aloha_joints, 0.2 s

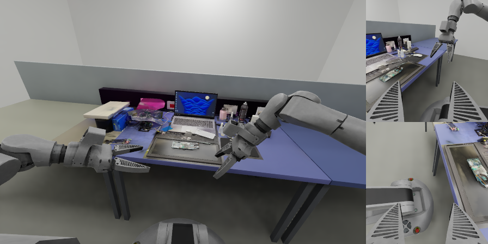R joints -32 -63 -51 -114 23 -54 66, 251 -133 142, 10 49 -87, 98 -21 0, 119. L joints 106 54 -21 -115 -40 20 -61, 200 170 205, 39 -85 -35, -91 -42 1, 119. Base. Camera -238 27 594, 89 0 -46, 2 -100 5
[1.848, 0.939, -0.360, -2.006, -0.692, 0.352, -1.062, 0.99, -0.551, -1.100, -0.886, -1.990, 0.410, -0.934, 1.153, 0.99, 0.000, 0.000, 0.000]

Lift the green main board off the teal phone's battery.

[1.848, 0.939, -0.361, -2.006, -0.692, 0.353, -1.062, 0.99, -0.551, -1.100, -0.886, -1.990, 0.409, -0.934, 1.153, 0.99, 0.010, -0.002, 0.005]
